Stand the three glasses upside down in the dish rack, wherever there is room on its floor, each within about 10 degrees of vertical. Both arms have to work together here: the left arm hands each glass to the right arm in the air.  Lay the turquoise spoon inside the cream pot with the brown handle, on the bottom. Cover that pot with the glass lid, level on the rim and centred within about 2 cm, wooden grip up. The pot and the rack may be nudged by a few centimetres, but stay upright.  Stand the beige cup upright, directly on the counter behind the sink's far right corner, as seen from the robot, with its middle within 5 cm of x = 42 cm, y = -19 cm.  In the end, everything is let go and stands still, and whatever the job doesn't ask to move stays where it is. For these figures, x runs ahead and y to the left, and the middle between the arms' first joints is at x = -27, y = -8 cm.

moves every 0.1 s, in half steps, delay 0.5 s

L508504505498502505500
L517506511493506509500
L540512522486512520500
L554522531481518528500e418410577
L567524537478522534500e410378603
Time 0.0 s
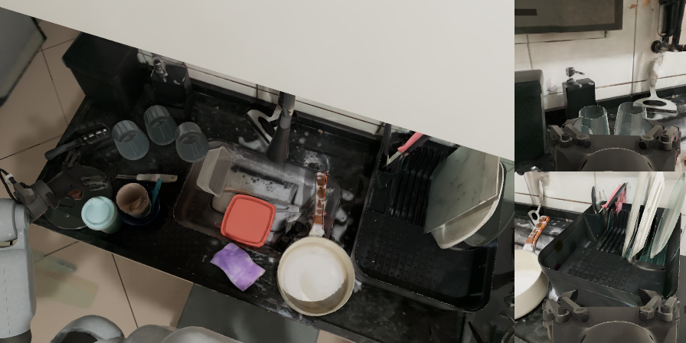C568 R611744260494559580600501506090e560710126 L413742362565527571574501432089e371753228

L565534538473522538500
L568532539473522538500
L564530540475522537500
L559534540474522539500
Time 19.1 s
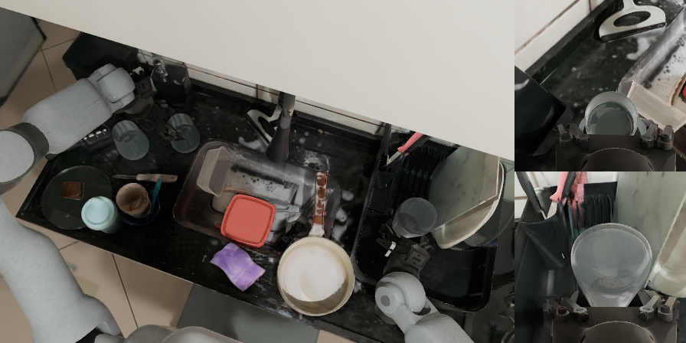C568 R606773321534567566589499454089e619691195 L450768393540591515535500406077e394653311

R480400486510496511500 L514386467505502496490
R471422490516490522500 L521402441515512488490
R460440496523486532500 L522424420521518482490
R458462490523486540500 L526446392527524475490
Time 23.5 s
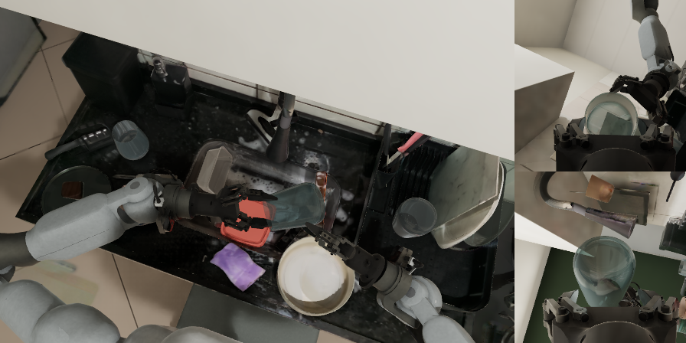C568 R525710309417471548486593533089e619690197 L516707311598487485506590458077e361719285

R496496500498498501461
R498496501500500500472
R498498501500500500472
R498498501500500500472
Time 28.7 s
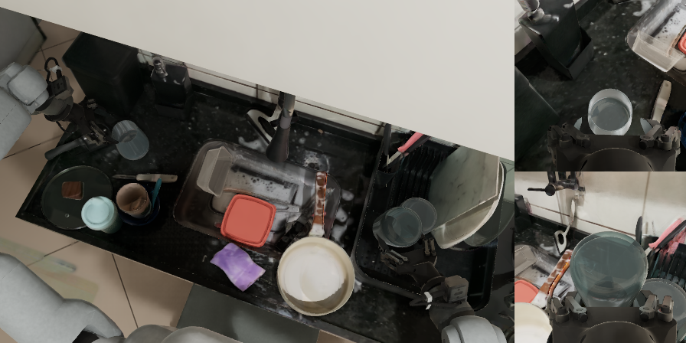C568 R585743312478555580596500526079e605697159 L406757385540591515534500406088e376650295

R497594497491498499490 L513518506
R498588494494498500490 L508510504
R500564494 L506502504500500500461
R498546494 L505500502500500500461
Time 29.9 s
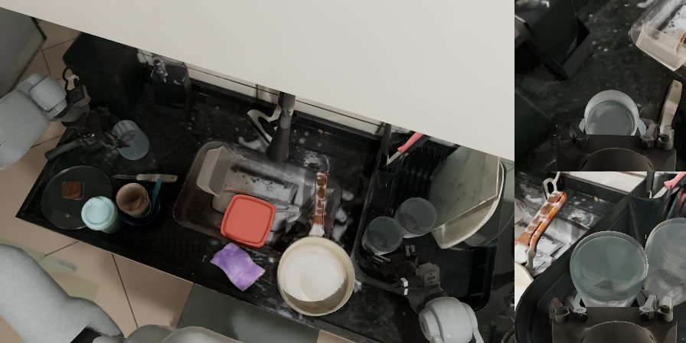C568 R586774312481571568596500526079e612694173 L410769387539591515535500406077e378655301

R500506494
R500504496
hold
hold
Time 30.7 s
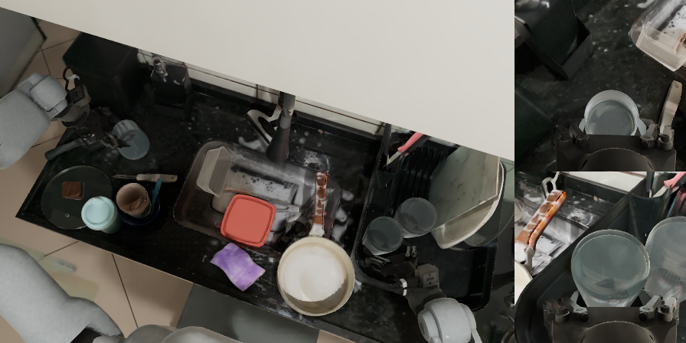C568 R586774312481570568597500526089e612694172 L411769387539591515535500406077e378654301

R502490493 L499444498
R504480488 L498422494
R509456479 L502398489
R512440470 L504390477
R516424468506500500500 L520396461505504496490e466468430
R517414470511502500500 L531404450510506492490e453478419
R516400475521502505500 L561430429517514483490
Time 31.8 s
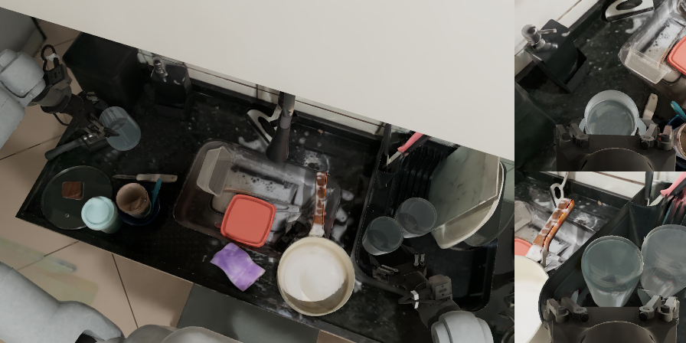C568 R587763304480570568596501527089e606695161 L413740381541590516534501406077e373644286

R452456498509492552500 L601470397531528474490e457548413
R446468503506490557500 L606468399532528471490
R440472505504490558500e521486522 L603472403530528472490
R437476502502488559500e526484529 L605474408530530472490
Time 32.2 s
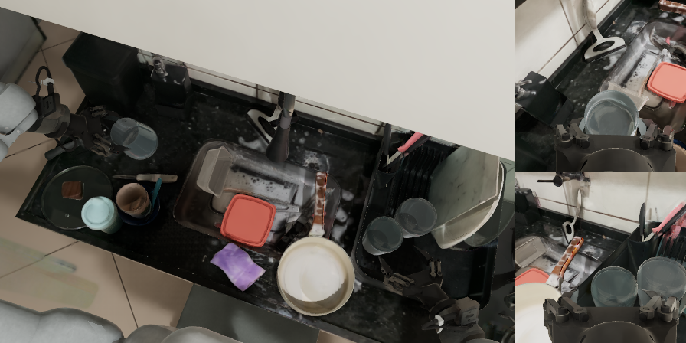C568 R585743299472556578596507529089e597694149 L428729365557578525521515404077e360647266

R434482501500486558500 L607474414532528471490
R435480503500486558500 L613474420533530469490
R431478504502486559500 L617474423533532469490
R431478504497484556500 L620474432535532468490
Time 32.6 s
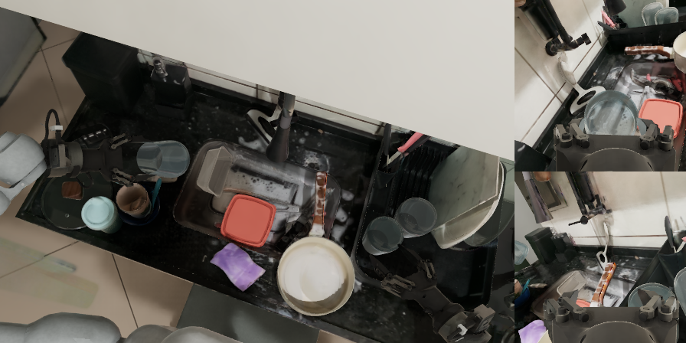C568 R575733299450535579584540536089e597694148 L448722346576558529508536407077e353654249

R429480505492480554500 L622474438536532465490
R429472509488474549500 L625474441536534463490
R426472512482468545500 L625474446536534465490
R428466514481464541500 L619472454534532466490
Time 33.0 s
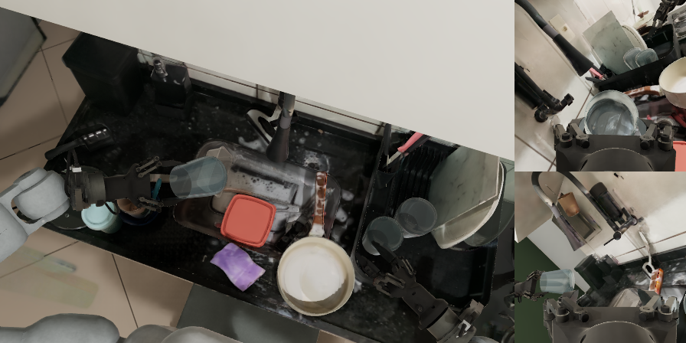C568 R561727299433507574557570544089e603693155 L470716331591535523499558418077e350662248

R431466515480462537500 L613472460533528467490
R449474512486470524500 L581478472525520474490
R465484509493480515500 L551484483515514482490
R485492506496492508500 L522490496507506491490e525548516
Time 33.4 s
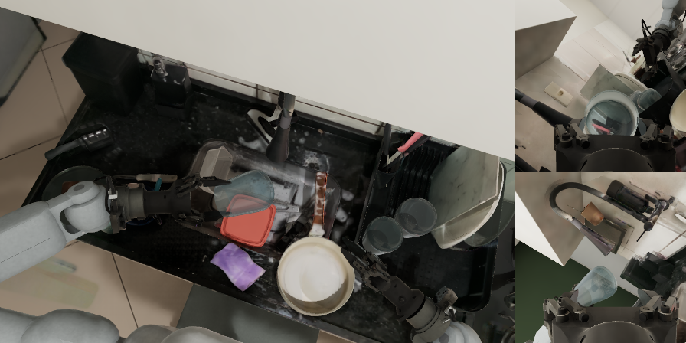C568 R548721300425484564519588545089e610693168 L495712319600508506497579439077e349684265

R492500503 L506494500e510522503
L500496500
L501496497
L500496496
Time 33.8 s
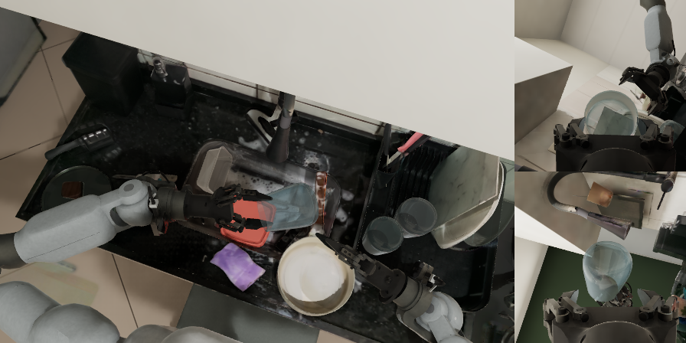C568 R536714302417472548489593535089e617693184 L515708311599489488504590457077e358713283

L500496496
L501496497
hold
hold
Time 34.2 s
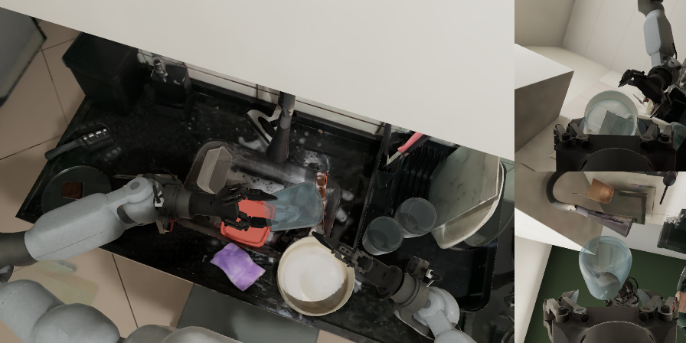C568 R535714302417471547486593533089e617694187 L516707311598487486506591458077e360718285

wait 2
R491496505
R483492511
R463482520
R446472528
R434468529
R432468529
R444474523
R459478515
R476486511
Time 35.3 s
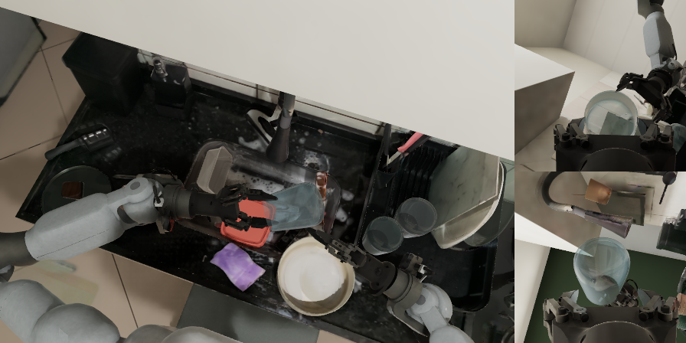C568 R530713306417472548487594532089e618694190 L516707311598487486506591458077e361719285

R486488507
R493492505502500499461
R496494501502500499461
R498498501502500499469
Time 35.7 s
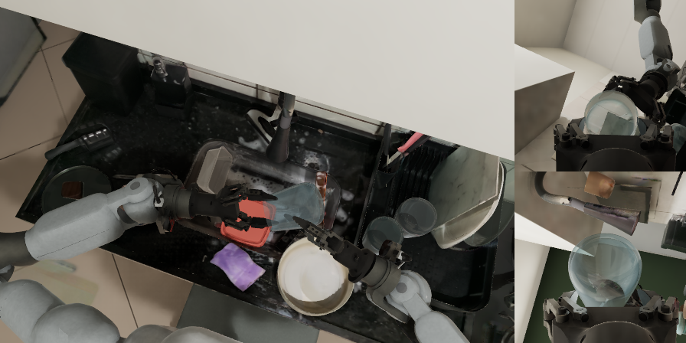C568 R519708311417471547486594532089e619694198 L516707311598487486506591458077e361719285

R498498501502500499469
R498498501502500499469
hold
L499500498500500500514
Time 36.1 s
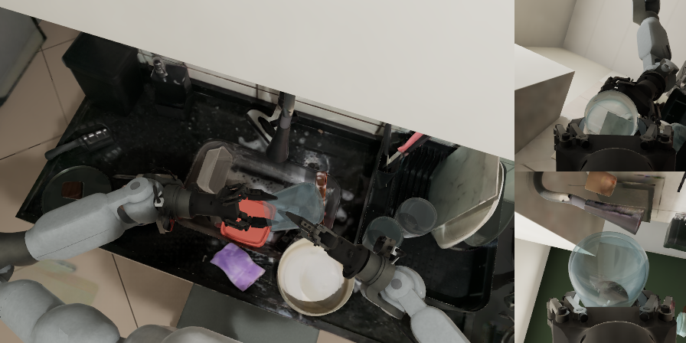C568 R516707312417471547486593533082e619694201 L516707311598487486506591458077e361719285

L499500498500500500513
R500500500 L489502500498500501511
R504498500 L479510506
R520504491 L453514511498498505500
R534508481 L433518516494496507500
R554520484499506492490 L421526529481486518500
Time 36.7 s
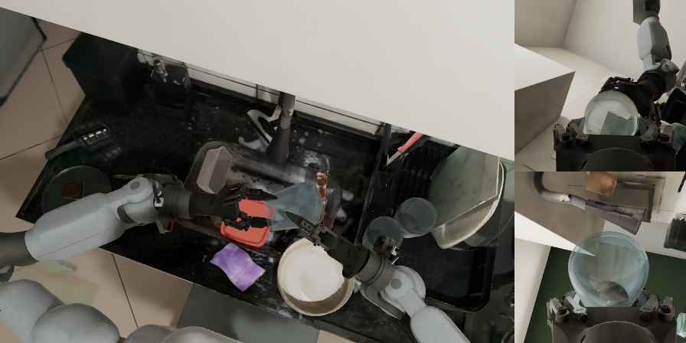C568 R516707312417471547486593533082e619694201 L516706311598487486506591458082e360718285

R565526487498512484490 L415536536467478527500
R577528495499522468490 L411538535463476533500
R580530504499528456490 L410542533459476534500
R581522506501532451490 L409540536459474534500
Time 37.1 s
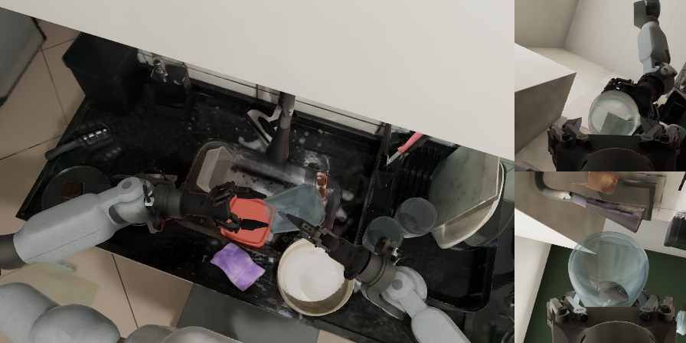C568 R518707311416471546486593533082e619694199 L509707311598487486506590457088e356710280

R581520506501532451490 L406540539457474535500e522360432
R582518504501532451490 L403542538459474534500e530380442
R582520504501532451490 L401544543462474535500
R587522498498530449490 L394546543461476533460
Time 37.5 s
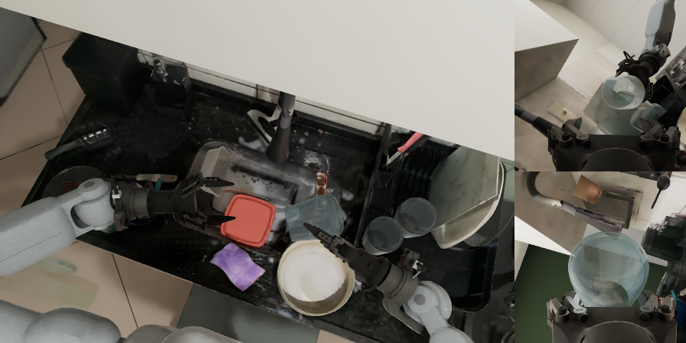C568 R530716309417488554506595531082e616693184 L492712319600503502499577436088e349683266

R590522495497530450490 L391544546462476531460
R599520491496530448490 L388548550464476530460
R604522487494528449490 L388550548466476530476
R613520482492528450490 L384552549467476527488
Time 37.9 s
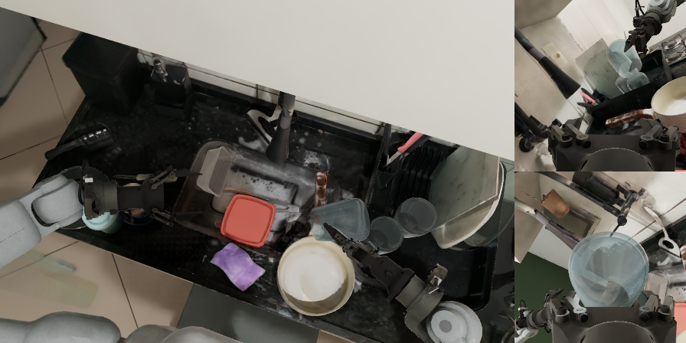C568 R546724310432518571547586523082e609695166 L473719326595529515497553415088e352657253

R618522478492528450490e479480472 L381554548467478527500e508492529
R621522477490528448490e484472478 L378556549469480526500e506500540
R626534471486530450490 L378554551468480524500
R614528473489526453490 L383558547470480524500
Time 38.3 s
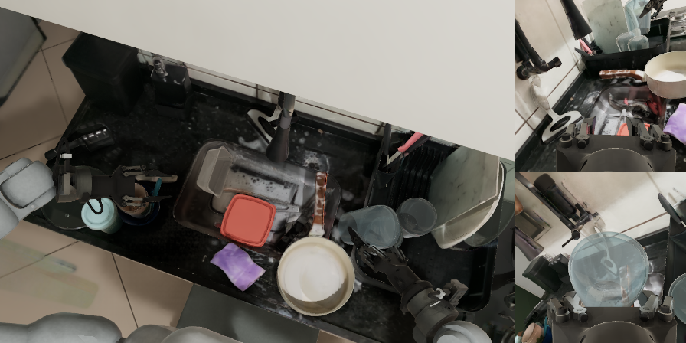C568 R565731309460543581578562506082e603696156 L452728334583553518504527404043e358645250

R604526475489524457490 L391560545472480523500
R567518484492516473490 L430572524483486517500
R531510493497506486490e505476507 L469580509491492510500
R512504498500502494490e501474504 L493566492493498505500e484536521
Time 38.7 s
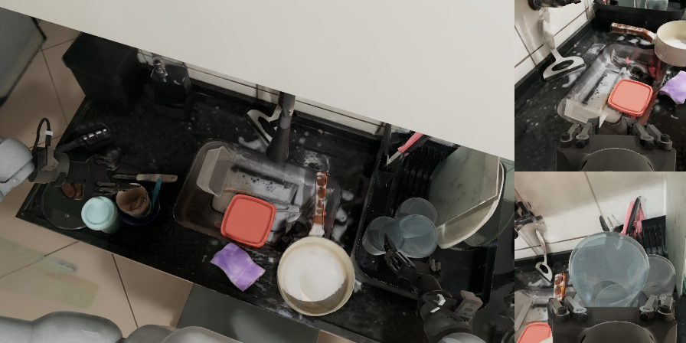C568 R591737305497557582594528484082e599694151 L429740342569571514515505401036e360643256

R505502496 L498544494e486528509
R504500499 L500518500
R504496500 L499506496
R504496500 L495504498
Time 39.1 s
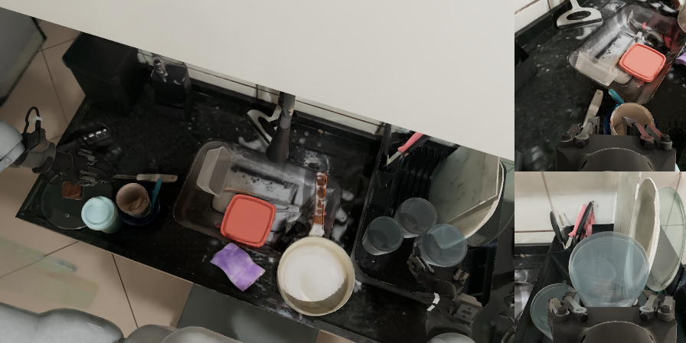C568 R608741301523560577595503469082e600692151 L413753349558581510526493404036e361646266

R504494500 L496502500
R504496500 L496502500
R504498499 L496502500
L496502500
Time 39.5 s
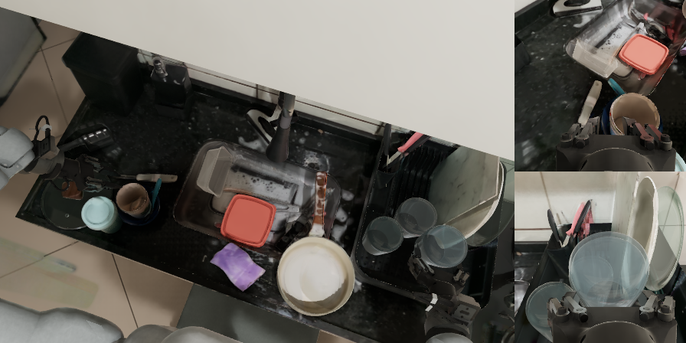C568 R609742300525560576595501469082e600689152 L413760348558581508526491404036e359650269

L496502500
hold
hold
hold
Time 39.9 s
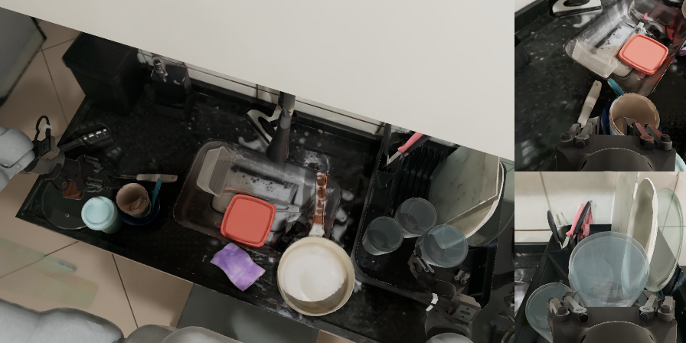C568 R609742300525560576595501468082e600689152 L413760348558581508526491404036e359650269

hold
R500512500496500501490 L504508500
R500526500492500503490 L509516501
R496558501485500506490 L523532500
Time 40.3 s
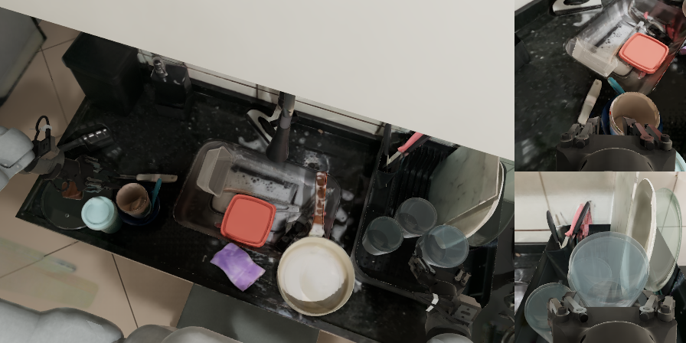C568 R610742300525560576595501468082e600689152 L413761348557582508526491404036e359651269

R496586500479500508490 L534544500
R492600501483498506490 L535540496
R492602501489498504490 L527528499
R490596497492498503490 L518516502
R492584495 L513510500
R492562495 L509504501501500497464
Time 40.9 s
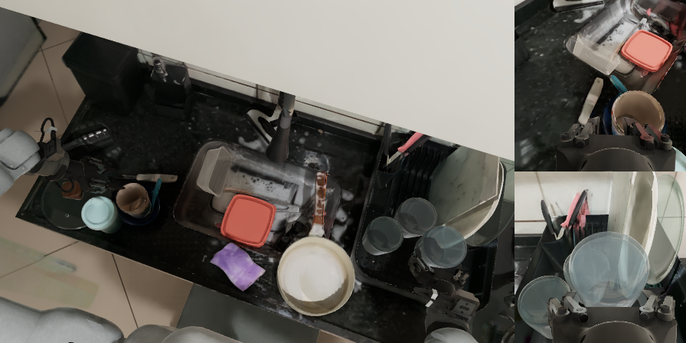C568 R611749300525565572594500467082e602689155 L414765349556582509527492404036e358653271

R493544494 L506502500501500497464
R495526498 L504502499500500500477
R495518498 L504500499500500500495
R496510500498500501514 L504500500500500500495
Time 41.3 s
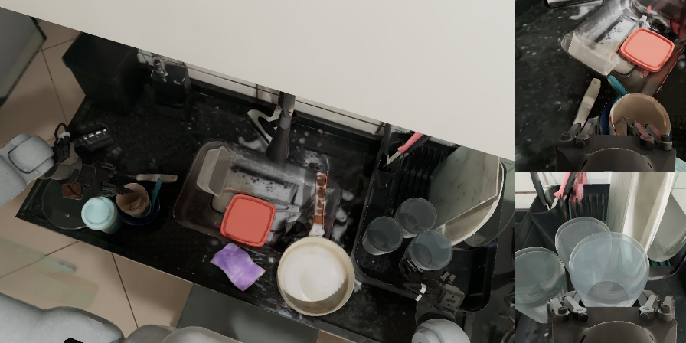C568 R610766301523569568595500468082e607688162 L419771349557582508527491404036e357657273

R496508500498500501509 L504500499500500500496
R496506500498500501507
R497504499
R497504497
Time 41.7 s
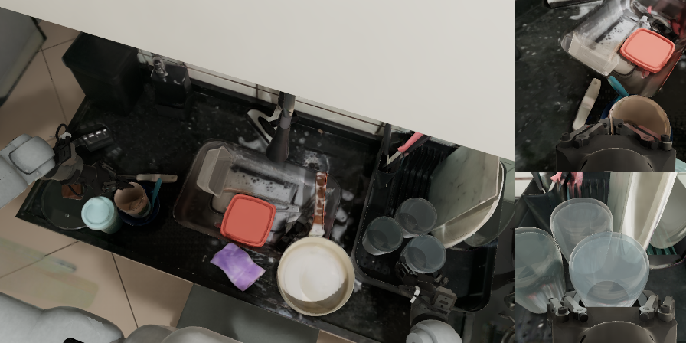C568 R610773300523570568595500468082e608688164 L419771349557582508527491404005e357658274

R497504497
R497504499
R497504499
hold
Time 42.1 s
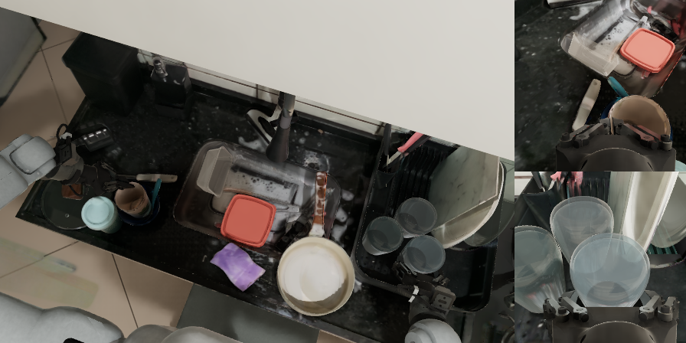C568 R610774300523570568595500468089e609688165 L419771349557582508527491404005e357658274

hold
hold
hold
hold
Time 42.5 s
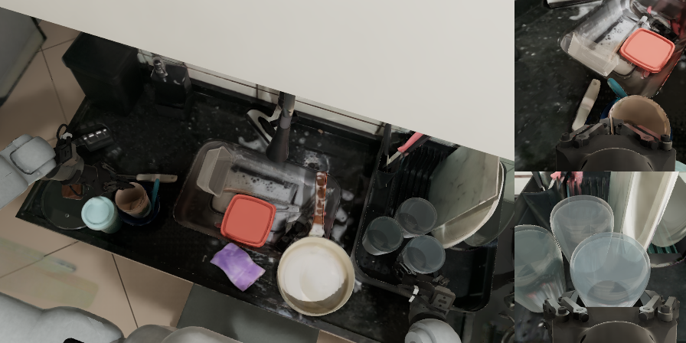C568 R610774300523570567595500468089e609688165 L419771349557582508527491404005e357658274

R498494494
R497486491
R495466481
R492448473
R493434469
R492428467
R495410470 L500494500
R497398474 L500488500
R493396492509500501460e462484461 L501462502
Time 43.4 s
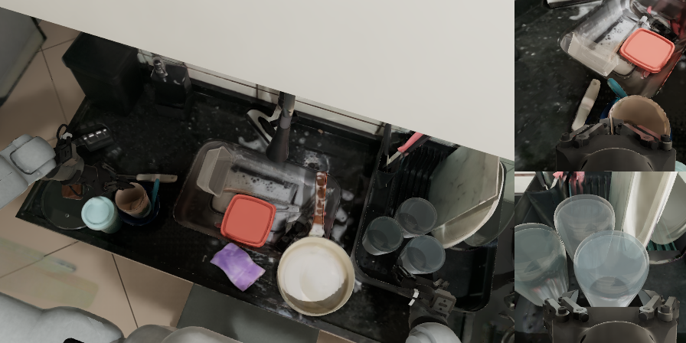C568 R608771297522571566595500468089e606687161 L419771348557582508527491404005e357658274

R485404506513498506460e471478472 L501440504
R462440531517494517460 L502418506
R447464558522490526476 L503408503
R431488579524486532488 L517398505
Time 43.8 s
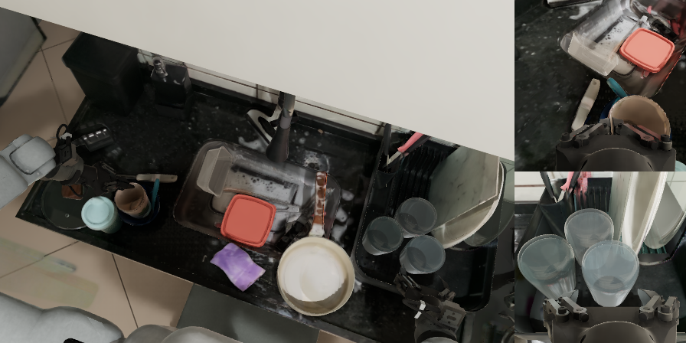C568 R605758290521572566595501468089e599686151 L419771348557582508527491404005e357657273

R421502591528486535500e545504552 L529392504
R406510586521484528500e553508568 L568426500504492499496e506478476
R400520575512482521500 L600464499504484499496e498498488
R389512569506482511500 L626492483499484498496
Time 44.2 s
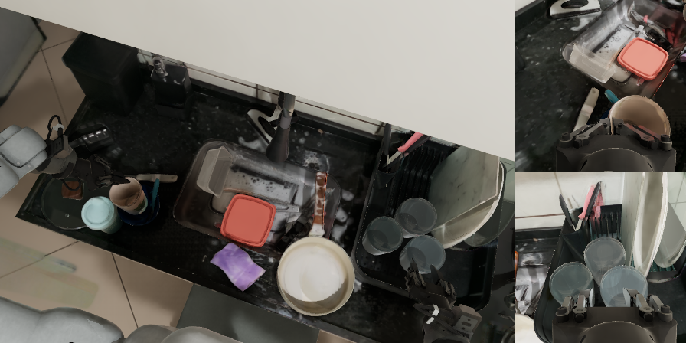C568 R599742294512567574595513472044e595684147 L419758348557582508527490404005e360650270

R384510562500482500500 L631500486499482498496
R370504557495480491500 L632510483499482498496
R364498552492482484500 L632514488500482500496e539478558
R355492551491480482500 L629522493500482500496e564462575
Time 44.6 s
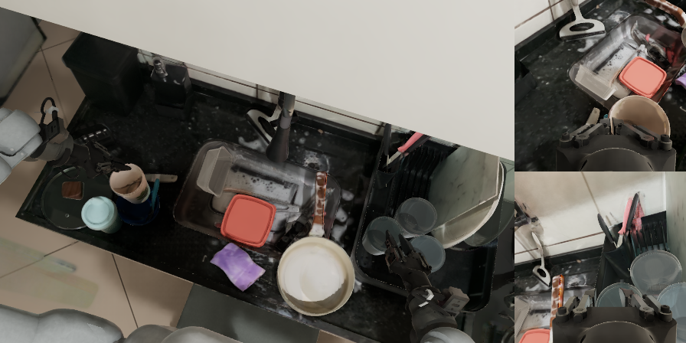C568 R583741311492553584592537486036e604686158 L428742350556582512533492406005e362643265

R350490551491478482500 L625530499500482500496
R353488552491478482500 L623538504498480501496
R353490552491478482500 L622540508498480501496e605478600
R360490549491478482500 L617542510500482500496
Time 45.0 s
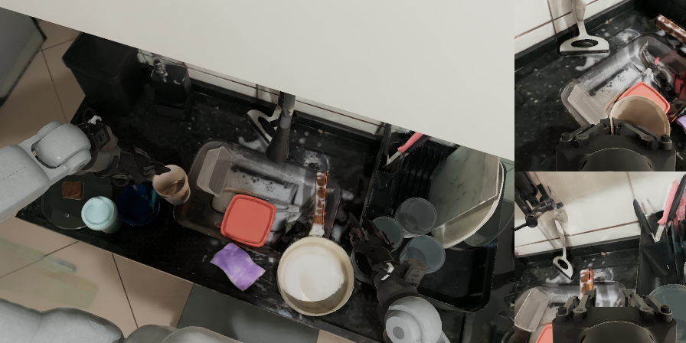C568 R563745322486556582594534493036e614693180 L453742349554581522549491413005e364644271

R367494545491480482500 L608542516500482500496
R402492534495486487500 L580528513500488500496
R429494522497490492500e461466580 L554516512502494499496
R468496512e483472536 L526504512
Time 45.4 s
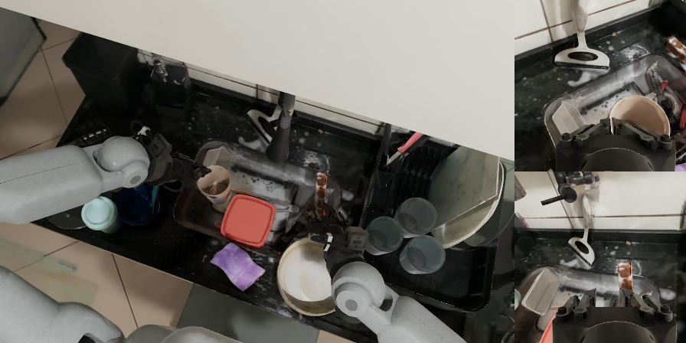C568 R538746331486566574598520500036e618699217 L478748351549582531563491423005e380638288

R489494506 L510498505
R501496502 L504496505
L504496505
L504496505
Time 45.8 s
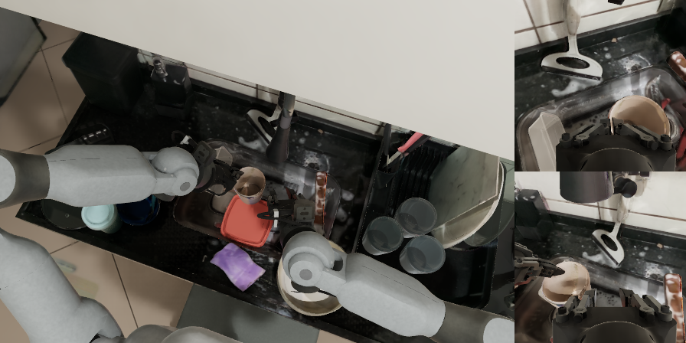C568 R517746339486571569599510509036e609699248 L496756353545582536571492430005e399636302

L504496505
L503496503
hold
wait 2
R496506508
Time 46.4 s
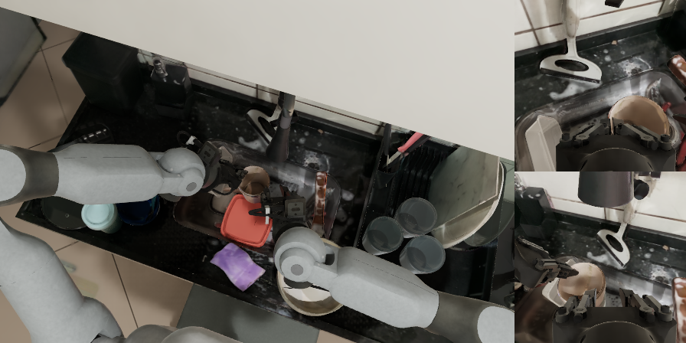C568 R514745340486572568599509511036e607696252 L498756353544582536572492431005e402637304

R494512517
R489530534501500502500
R483544547501500504500
R487546539
R490538529
R492524520
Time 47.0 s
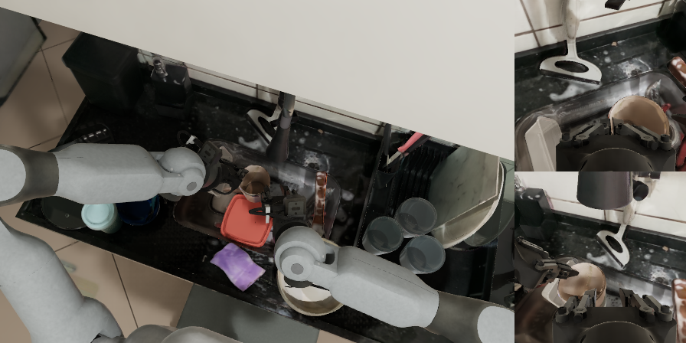C568 R514745341486571569599509511036e607696252 L499756354545582537572492431005e402637304

R495516510
R495510504500500500464
R497506503500500500464
R498504501500500500476
